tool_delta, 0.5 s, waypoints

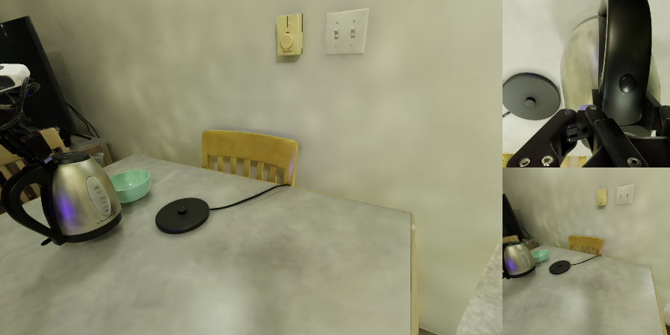R -480 211 494, 7 96 26, -92 -4 39, 44. Camera 460, -3 45 89, 100 8 0

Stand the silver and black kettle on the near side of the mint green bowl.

R525579524507497512460
